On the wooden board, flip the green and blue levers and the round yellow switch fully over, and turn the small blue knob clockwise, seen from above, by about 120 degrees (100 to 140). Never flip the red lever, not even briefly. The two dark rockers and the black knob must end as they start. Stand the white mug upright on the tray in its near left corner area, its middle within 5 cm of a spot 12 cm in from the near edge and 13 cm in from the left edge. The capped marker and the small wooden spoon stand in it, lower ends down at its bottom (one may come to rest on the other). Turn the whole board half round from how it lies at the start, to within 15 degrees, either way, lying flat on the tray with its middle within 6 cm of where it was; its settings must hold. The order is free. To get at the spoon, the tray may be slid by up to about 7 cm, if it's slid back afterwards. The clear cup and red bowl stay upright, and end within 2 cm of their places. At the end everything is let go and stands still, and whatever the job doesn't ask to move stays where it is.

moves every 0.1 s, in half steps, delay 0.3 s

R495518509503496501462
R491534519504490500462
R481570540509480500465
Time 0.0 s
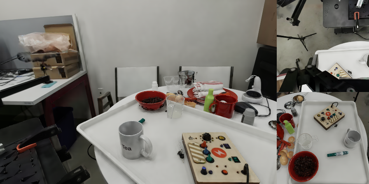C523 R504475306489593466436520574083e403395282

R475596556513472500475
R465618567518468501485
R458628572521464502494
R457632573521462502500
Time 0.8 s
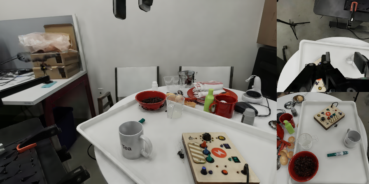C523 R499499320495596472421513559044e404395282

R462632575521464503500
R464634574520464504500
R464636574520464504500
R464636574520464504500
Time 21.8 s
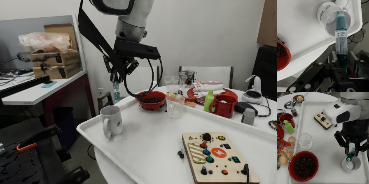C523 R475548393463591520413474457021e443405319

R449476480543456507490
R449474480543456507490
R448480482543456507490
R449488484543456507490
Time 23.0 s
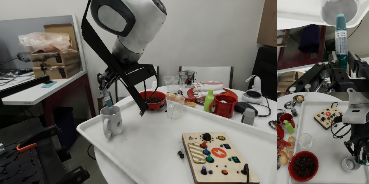C523 R464554389443574536444498417021e452409318

R497550503e543538502
R498540501e538532496
R497530499
R497524495504494498490
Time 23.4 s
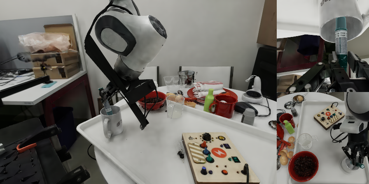C523 R463566389443573537444498417021e460417321

R497522493501494497490
R494522492501492497490
R492522493501492497490e522516490
R491522491501492497490e524518485
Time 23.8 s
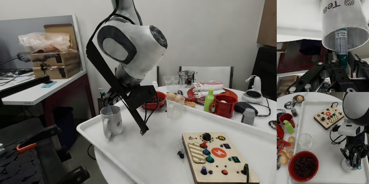C523 R464571390443573539443499418021e465421321

R491516491501494497490
R492510488
R493506490
R491502491
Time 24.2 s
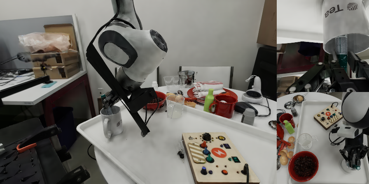C523 R464574391443573538444500417021e468423321

R491500491
R490500489
R490500489
R492500488
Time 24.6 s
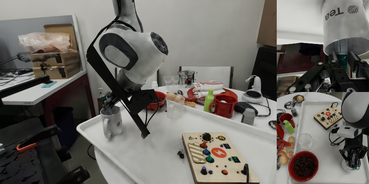C523 R464575391443572539444500417021e470425319

R493500490
R494500492
R497498495
R498496496
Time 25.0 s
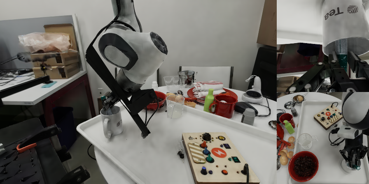C523 R464575390443573538445500417021e470425319

R499496498
R502496499
R502496499
R500496500
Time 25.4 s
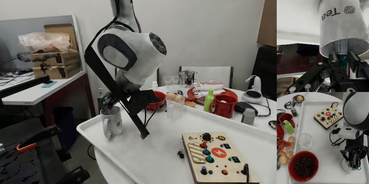C523 R463575389443573537445500416021e469425319

hold
hold
hold
hold
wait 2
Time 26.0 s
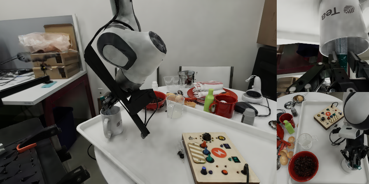C523 R463575389443573537445500416021e469424319

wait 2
R502500499500500500517
R502500499500500500517
R502500499500500500516
R502500499500500500509
hold
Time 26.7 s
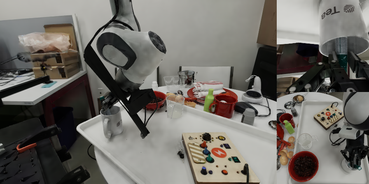C523 R463575389443573537445500416025e469424319

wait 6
R509482496
R519466489
R535454466494502496462
R545448446487502495462
R546466424475502489466e460452476
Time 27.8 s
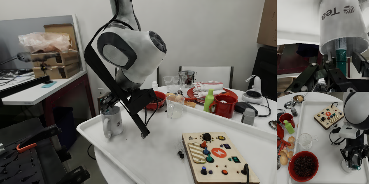C523 R464574389443574537445500416038e468423319

R543486412466502485475
R526500424467502486485
R526512422466504485495
R529520420463504482500
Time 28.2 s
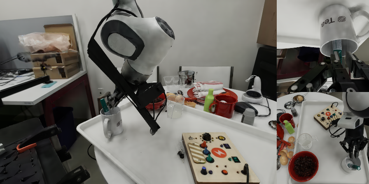C523 R473569381448580531444496417005e464418317

R527520430467504482500
R531522428467504480500
R533522423464504479500
R530520431467504482500
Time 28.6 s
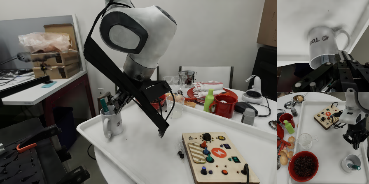C523 R477570371454586520443488419000e460415317

R533522428467504480500
R535522424464504479500
R532522430468504479500
R532530430468504479500
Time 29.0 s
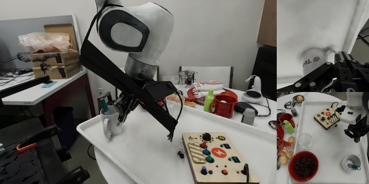C523 R482573360462592505440480423000e457414320

R533540429467504480500
R528542436470502483500
R522568452479502488500
R515592466485502491500
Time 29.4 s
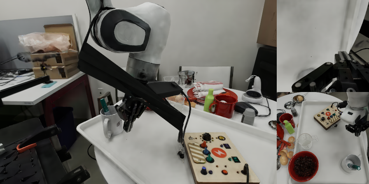C523 R487575350471595490437473427000e455414324

R511590477490500493500
R511594486492500497500
R513590494
R513584499
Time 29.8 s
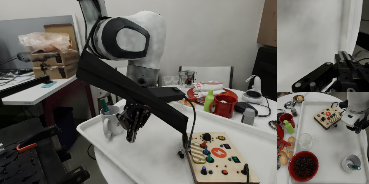C523 R490581343477595481434470431000e456417329

R510582502
R508564503
R504548505e532540507
R495534498
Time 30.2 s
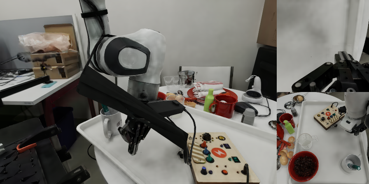C523 R490590341478595478434469432000e460424333

R487524491
R479520483
R473518475
R470518474
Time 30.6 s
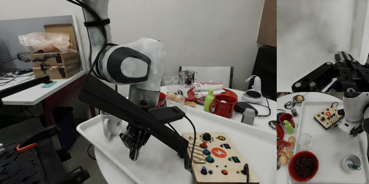C523 R491595341478595477434468432000e462428335

R470516474
R468512473
R465510472
R460508466
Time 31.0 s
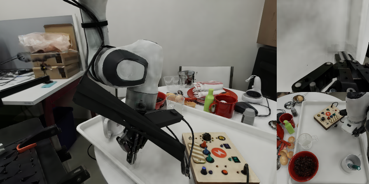C523 R488596338478595477434468432000e463428335

R456506463
R447506452
R436506442
R427508432499500507500
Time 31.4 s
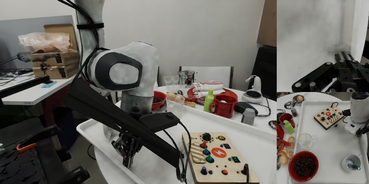C523 R486596336480595477433470432000e463428335

R420510427497500508500
R429510436498500510500
R429512438496500511500
R434512443496498511500
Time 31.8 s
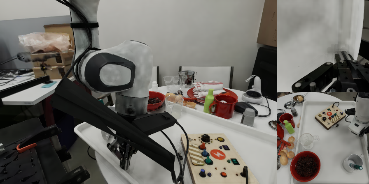C523 R484596333482596479432473432000e462426334

R437512445498498510500
R443512449498498510500
R443514449498498510500
R443514449496498511500
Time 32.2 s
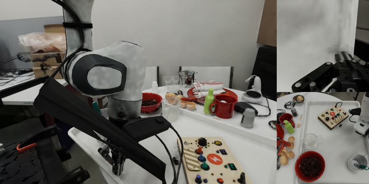C523 R479596329482596479432473432000e462425333

R443514449496498511500
R443514449496498511500
R443514449496498511500
R449514451498498510500
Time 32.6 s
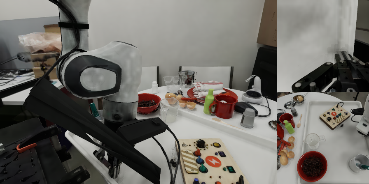C523 R477595327482596479432473432000e462425332

R453514456498498510500
R457512458498498510500
R457512460496498511500
R458514462496498511500
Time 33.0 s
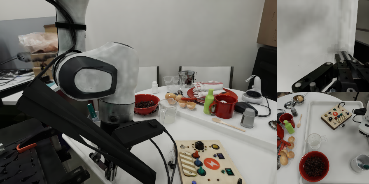C523 R475595325483596479431473432000e462425332

R458514462496498511500
R458514462496498511500
R458514462496498511500
R454514457496498511500
R447514452496498511500
R447514452496498511500
R450514453497498512500
R451514456497498512500
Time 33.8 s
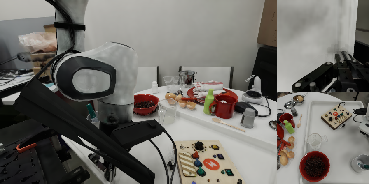C523 R475595325483596479431473432000e462425332

R457514458496496511500
R473506475496496511500
R489500490496496511500
R497472497496498511500
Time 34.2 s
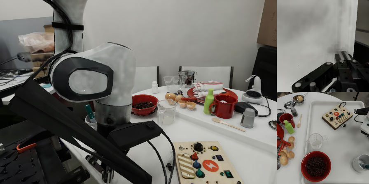C523 R474595324483596479431473432000e462425332

R505444506496498511500
R534416522503498503500
R561396538509498496500
R576408544515498493500
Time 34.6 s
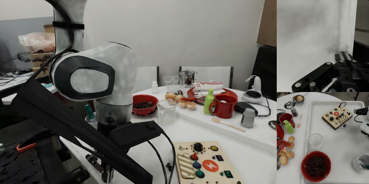C523 R474594324480596478432470433000e460422330

R579426543514498491500
R580448540514498491500
R563472526509498496500
R563482526509500496500
